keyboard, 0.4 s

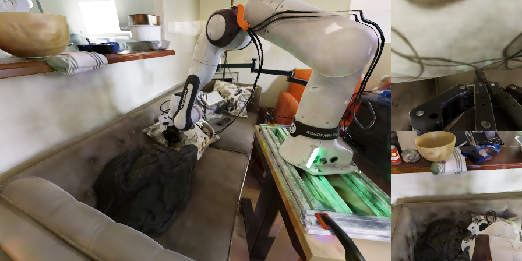R -160 562 805, -25 96 10, 88 27 -39, 0. Camera 681, 0 50 87, 100 0 0

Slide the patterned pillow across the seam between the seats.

> d16 f1 w40
